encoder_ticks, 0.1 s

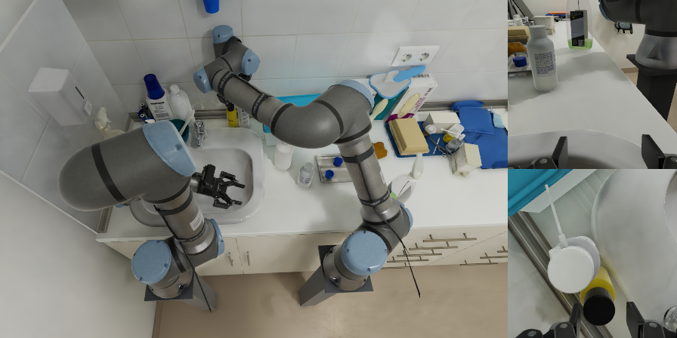R joints -50 -132 -57 -82 90 162, 674 87 155, -1 -1 -100, -85 53 0, 45. L joints -66 -96 -146 -85 39 153, 268 50 68, -16 -93 -34, -98 17 0, 69. Camera -195 12 1015, 52 -1 -85, -4 -100 -1
1480,548,1402,1117,3073,3891,45,1297,952,386,1083,2490,3787,69

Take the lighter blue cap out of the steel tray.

1480,572,1401,1098,3076,3787,45,1297,952,386,1083,2490,3787,70
